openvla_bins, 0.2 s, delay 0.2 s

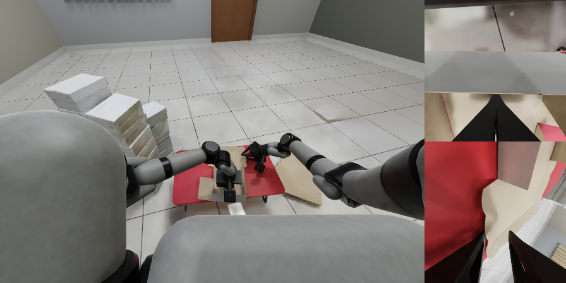R 173 74 781, -68 28 68, -70 -52 -48, 31. L 68 208 665, 1 75 66, -100 -2 4, 0. Base. Camera 633, 0 -70 -71

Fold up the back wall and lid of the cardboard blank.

131 127 129 127 129 128 59 128 128 128 128 128 128 0 128 128 128
